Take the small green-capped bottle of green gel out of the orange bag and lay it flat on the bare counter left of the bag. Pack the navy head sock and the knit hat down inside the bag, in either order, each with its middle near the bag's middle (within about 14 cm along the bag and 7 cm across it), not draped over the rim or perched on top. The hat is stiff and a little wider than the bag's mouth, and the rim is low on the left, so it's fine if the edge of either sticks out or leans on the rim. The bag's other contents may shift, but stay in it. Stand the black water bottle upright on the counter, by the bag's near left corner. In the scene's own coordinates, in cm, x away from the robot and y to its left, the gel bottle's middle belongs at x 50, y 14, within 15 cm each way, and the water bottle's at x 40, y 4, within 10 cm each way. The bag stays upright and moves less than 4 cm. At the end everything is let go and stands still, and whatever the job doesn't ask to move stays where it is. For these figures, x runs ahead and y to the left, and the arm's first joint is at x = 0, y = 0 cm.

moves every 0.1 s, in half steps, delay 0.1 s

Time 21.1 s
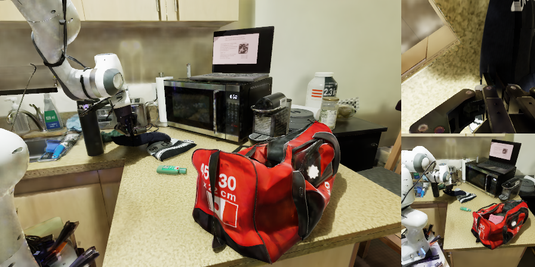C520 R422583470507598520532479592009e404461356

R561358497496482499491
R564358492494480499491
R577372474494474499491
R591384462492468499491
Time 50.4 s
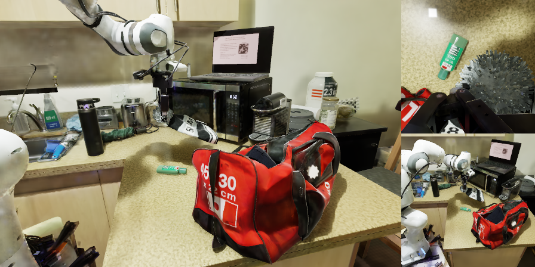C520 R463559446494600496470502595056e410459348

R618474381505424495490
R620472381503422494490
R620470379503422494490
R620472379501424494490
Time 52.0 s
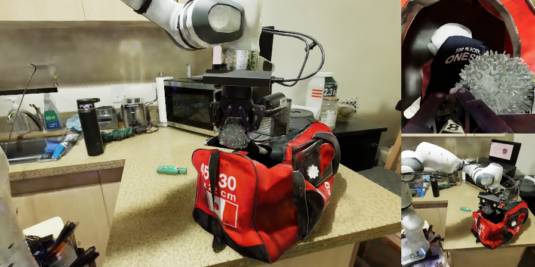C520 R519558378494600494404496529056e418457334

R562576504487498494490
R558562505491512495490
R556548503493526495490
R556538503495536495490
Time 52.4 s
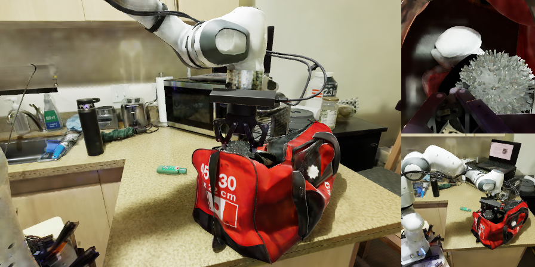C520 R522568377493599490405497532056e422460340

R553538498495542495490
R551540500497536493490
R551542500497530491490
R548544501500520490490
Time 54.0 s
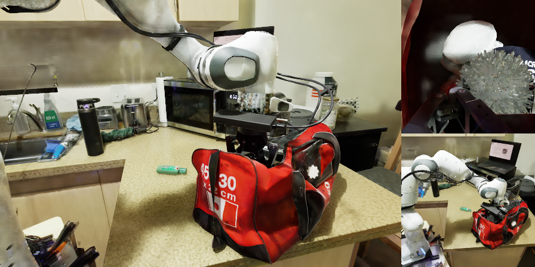C520 R529580377494600493418500557056e429464347

R506494501
R502494498
R500494498
R500494498
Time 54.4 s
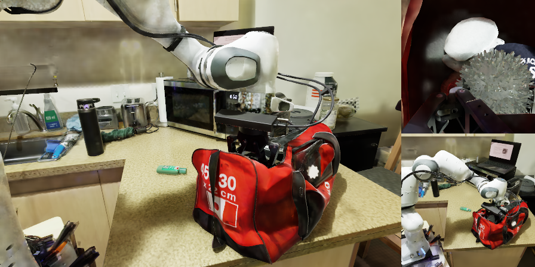C520 R530580377495600493418500557056e429465348

R500494498
R498494498
R498496498
R498496498
R496496497
R496496497
R496496497
R496498497
R496496499500500500519
R496496499500500500519
R496496499500500500519
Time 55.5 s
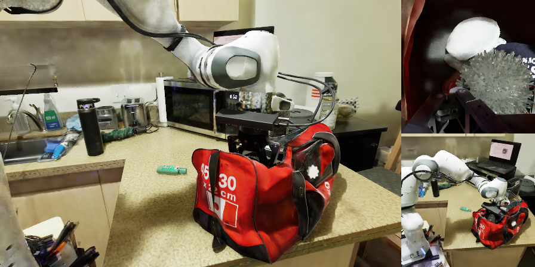C520 R530580377495600492418501557060e430465348

R496498499500500500512
R492470501
R489442504
R487414508
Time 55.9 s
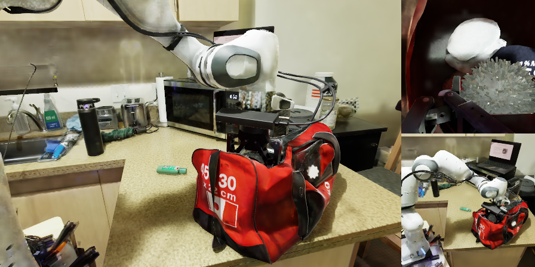C520 R530578377495600492417501556075e429464347

R486398510
R474396526504502501513
R461400541506500501513
R437406567510494502510
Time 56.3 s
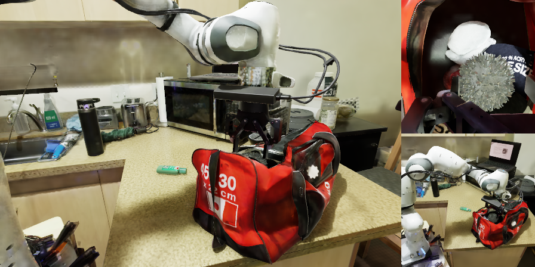C520 R529564378495600493416500555082e425461342

R420410587512488502500
R399424600516482504500
R387436604519478505500
R373464602527468506500
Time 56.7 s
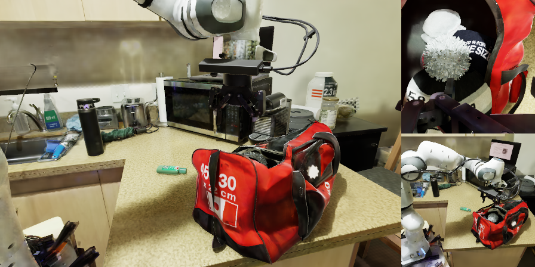C520 R518550390494600499412495547088e418458336

R359490599535462509500
R349510596543454513500
R351522596547452511500
R354528595549452510500
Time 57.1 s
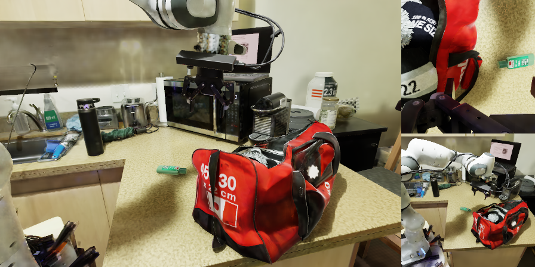C520 R499545404488599511405485527088e411455329

R354528595549452508500
R354528595549452508500
R354526595549452508500
R356524595549452508500
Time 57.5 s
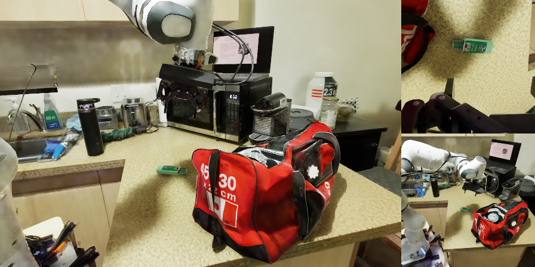C520 R477549418476593528403477496088e407455323

R358524595549452508500
R362522594547454509500
R364524592547454509500
R368524593545456507500
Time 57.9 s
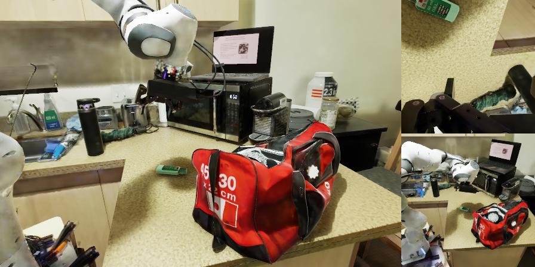C520 R455551432461583539410475464088e406455321

R372528593545456507500
R376534596543456507500
R378542596543456507500
R389546590536462506500
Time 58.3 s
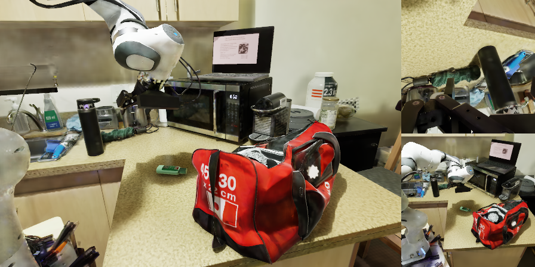C520 R433552444446571546424483437088e407455325

R398548583530468505500
R409546579521476505500
R415544578517482505500
R419546576516486504500
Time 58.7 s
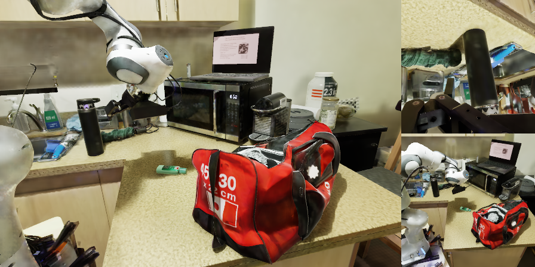C520 R415557454436562545437491422088e407455335

R420548575514488504500
R420552573514488504500
R422554573512490502500
R428554570512490502500
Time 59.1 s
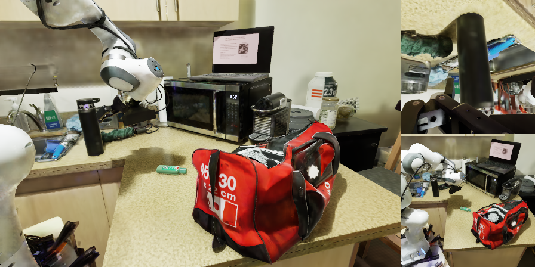C520 R401561463430557543445496416088e405457344

R435552567510492502500
R463544553506498499500
R486534538
R504524527
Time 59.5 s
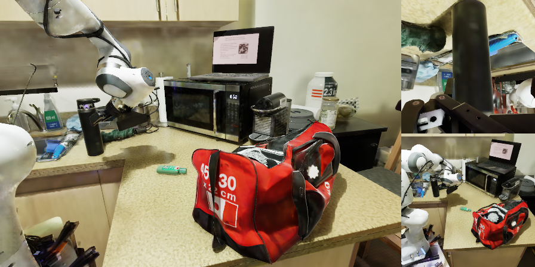C520 R390566469427555540451499413088e404459352

R511518522502506498500
R509516520502506500500
R509518518502506500500
R510520514500506500500
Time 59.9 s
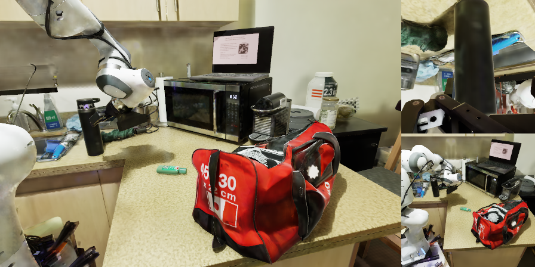C520 R390566470427554541451500413088e404460354

R509518509
R505510507
R501502504
hold
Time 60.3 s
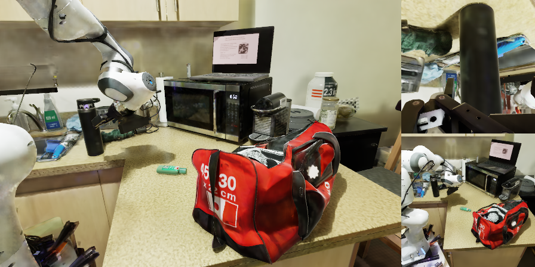C520 R391569472428554543449500414088e404461356

R498496500
hold
hold
hold
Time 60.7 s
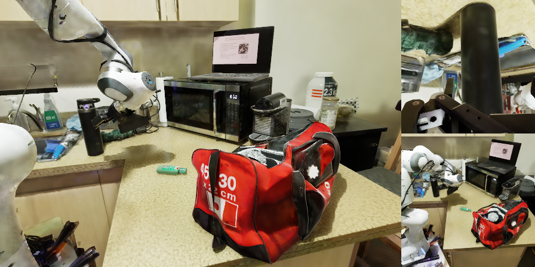C520 R391569472428554543449500414088e404461356

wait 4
R482504509
R464510523
R448518536
R438526545
R440528549
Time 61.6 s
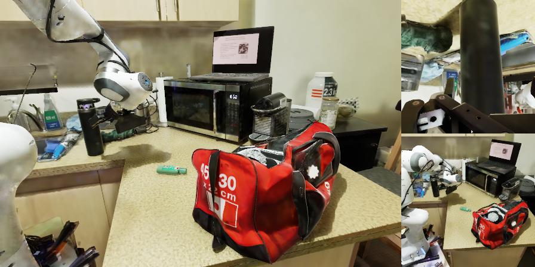C520 R386569474428554543449500414088e402461357

R442528550
R446526550
R448522549
R453518543
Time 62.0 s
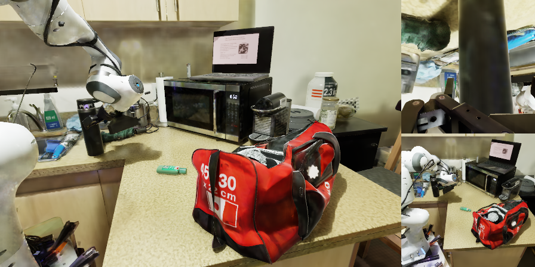C520 R377571480428554543449501414088e400463361

R458514538
R462510535
R465508531
R476508525
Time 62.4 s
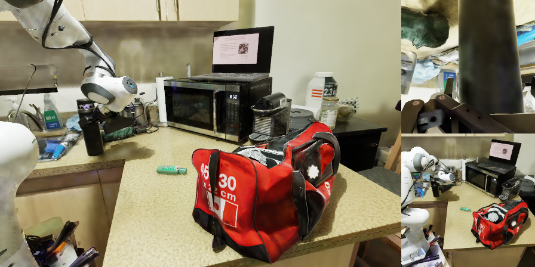C520 R371572484428554543450501414088e398465364

R485508518
R494508513
R498508512
R498506512498502500460
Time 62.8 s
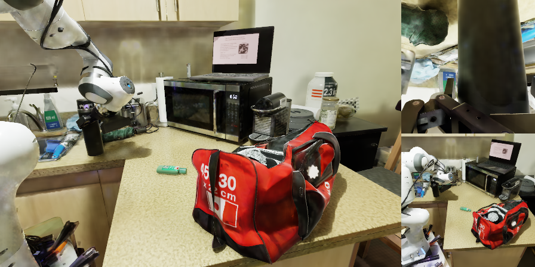C520 R368572485428554543450501414088e397465365

R498506512498502500460
R498506510498502500460
R499506506498500500460
R499506504498500500460
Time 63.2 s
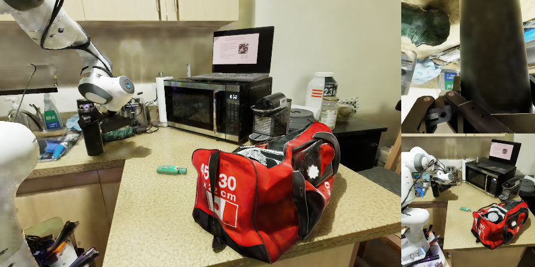C520 R368573486428555543449500414074e397466366

R500506502498500500460
R502506500500498500460
R502506498
R503482496
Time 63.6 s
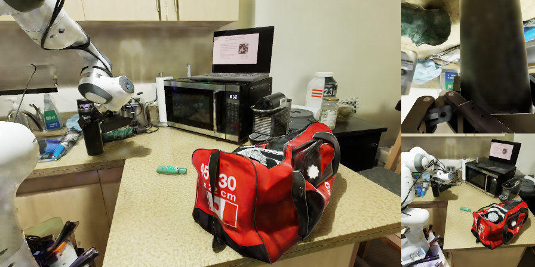C520 R368573487428554543448500414074e397466366

R501460494
R508438487
R517416482
R533402473
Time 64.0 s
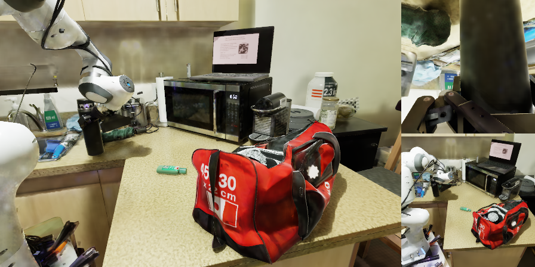C520 R368572487428556542449499414074e397466366

R546392463
R536404463
R520422461503498507490
R502440462501496506490
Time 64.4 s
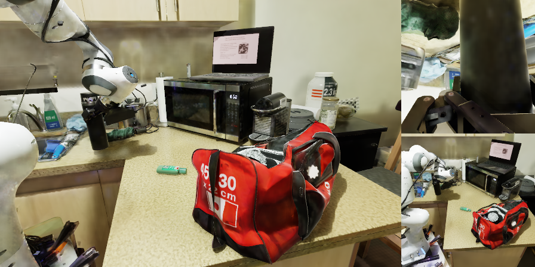C520 R375565487430557543448501415074e399464362

R493452467501496506490
R490454470501496506490
R490452472503496507490
R494452477503496505490
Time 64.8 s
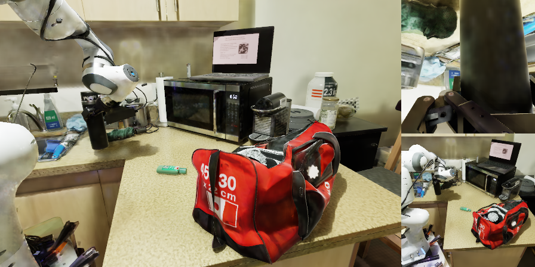C520 R375564485430557543448500415074e399462360

R499458484
R500470490
R499486496
hold
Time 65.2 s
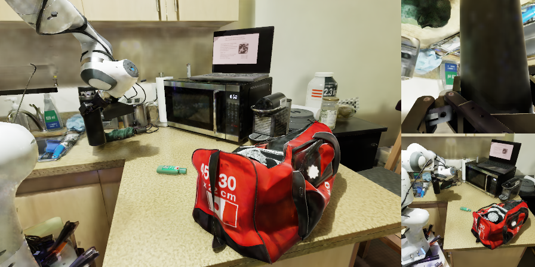C520 R375558482428555543449500414074e400461355

R497508504
R499510506
R501508508
R503506509
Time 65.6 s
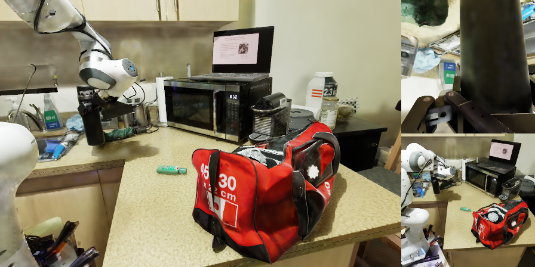C520 R374558481428554542449500414074e400460354

R502506510
R502506510
R500504510
R500502510
R500500510
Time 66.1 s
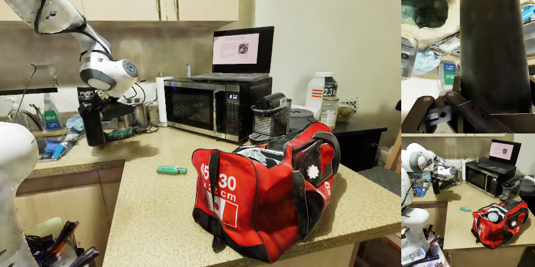C520 R374558481428555542449499414074e400460355

R501498508
R501498504
hold
hold
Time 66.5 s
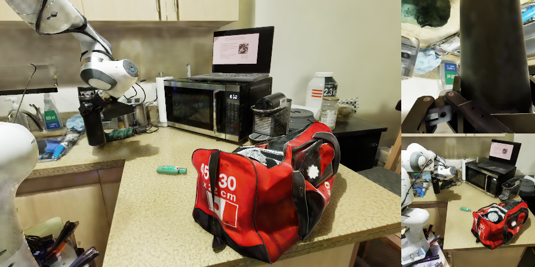C520 R374558482428555542449500414074e400461356

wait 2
R529500480500508500490
R559500461500516500490
R597498434500526500490
R621492410502534502490
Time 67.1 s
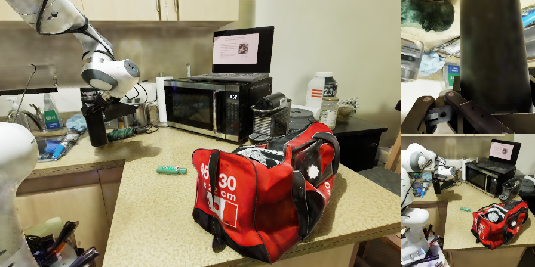C520 R379560482430556544446500416074e400460354

R634482391504538503490
R634476383506538503490
R629476376506538503490
R623478375506538503490
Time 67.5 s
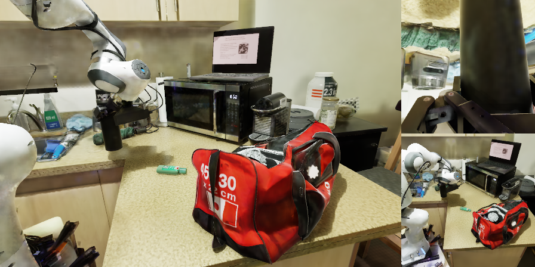C520 R400560471439557556432499427074e404457344

R617482374506538503490
R613484374506538501490
R605484373508538501490
R599486372508536501490
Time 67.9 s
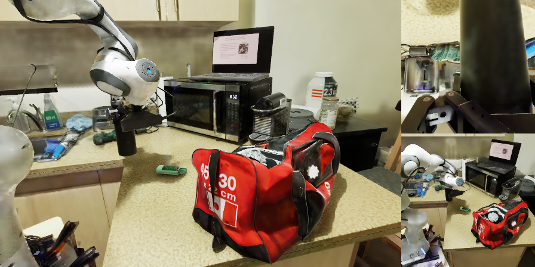C520 R421560455451557566419498442074e405455329

R591486370506536499490
R587488370506536499490
R583490367507536497490
R580490365504534499490
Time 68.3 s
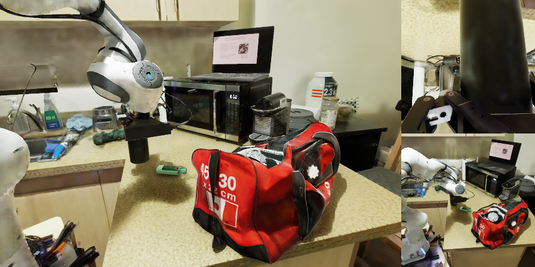C520 R438560439466556575409498459074e404455315

R578492362504534499490
R578490364504536499490
R568496377504534499490
R559504392504530499490
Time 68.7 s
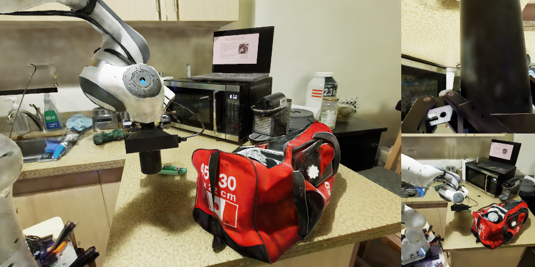C520 R454561420480556580403499477074e399457302

R537522419504520499490
R521540443502510498490
R508548463
R504550476
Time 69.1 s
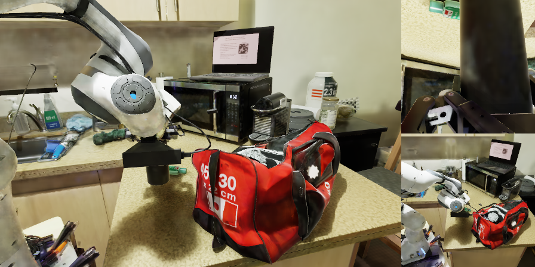C520 R461565408489555583401499488074e396459296

R502544488
R498540498
R495526503
R495512505
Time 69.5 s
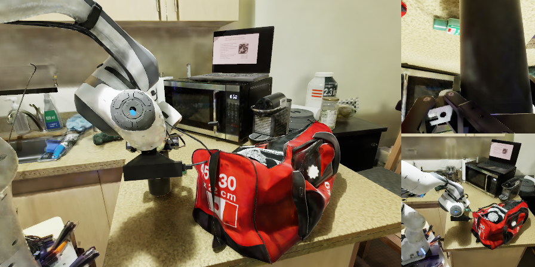C520 R462572405490556582401499488074e399458299

R497500508
R497498506
R497498506
R497498506
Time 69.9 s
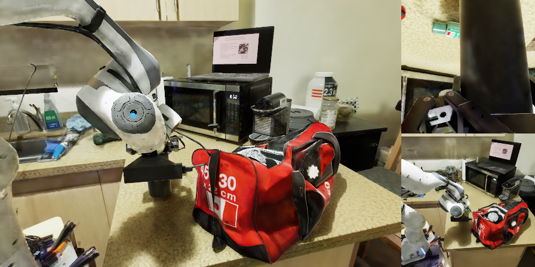C520 R462573405490556582401500488074e400457300

R497498506
R497498504
hold
hold
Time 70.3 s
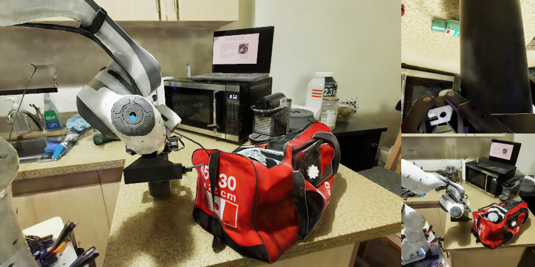C520 R461573406490555583401500488074e400457301

R500498500502500500514
R502498500502500500514
R502498500500500500514
R500504498498500500508
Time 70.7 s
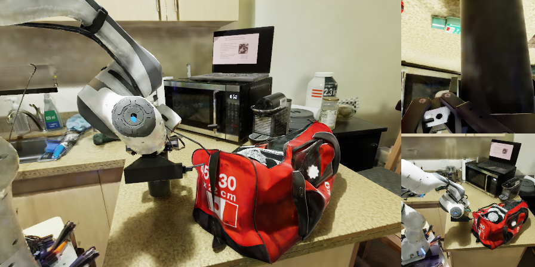C520 R462571407490554584401501487084e400457301

R493508481
R491506466
R492500446
R493492430
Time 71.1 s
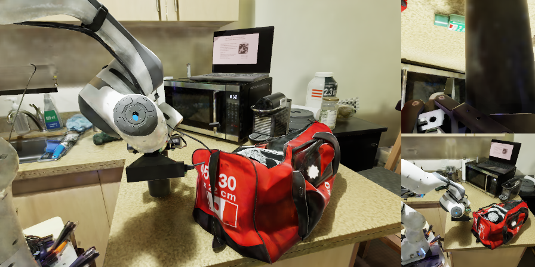C520 R463571406490554583401501487088e399458300

R494474422
R493462418
R493444418
R493432418
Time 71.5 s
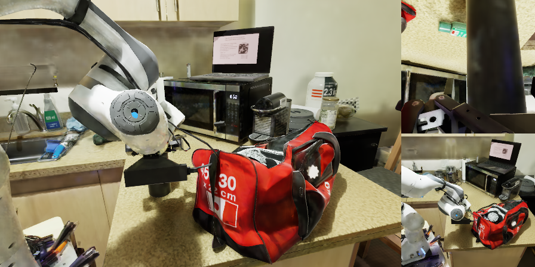C520 R465568396489555583401501486088e392460295

R491432426
R490436434e386538480
R487462453e416526493
R484486471493502503500
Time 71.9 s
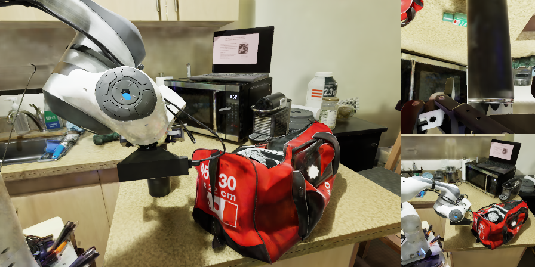C520 R466557387490552585401502487088e379464289

R484506483491502503500
R483516489491500505500
R483518489491500505500
R486516488491500503500
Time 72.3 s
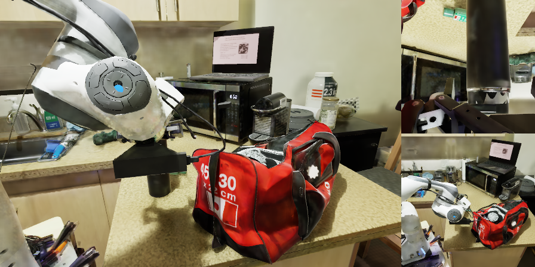C520 R466554385490552585401502487088e375466289

R489512490491500503500
R493506493
R497500495
hold
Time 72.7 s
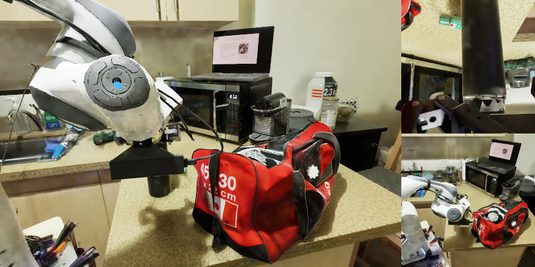C520 R464556384489555583401500487088e374466289

hold
hold
hold
hold
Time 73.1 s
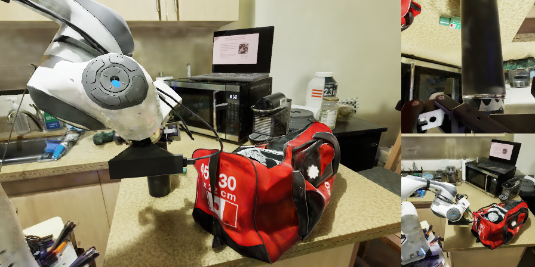C520 R464556384489555583401500487088e373466289

hold
hold
hold
hold
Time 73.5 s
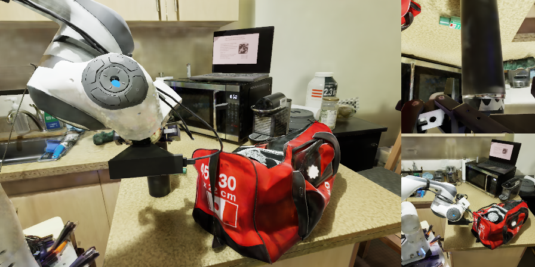C520 R464556384489555583401500487088e373466289

hold
hold
hold
hold
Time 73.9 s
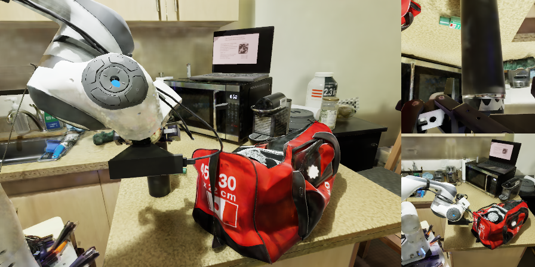C520 R464556384489555583401500487088e373466289

hold
hold
hold
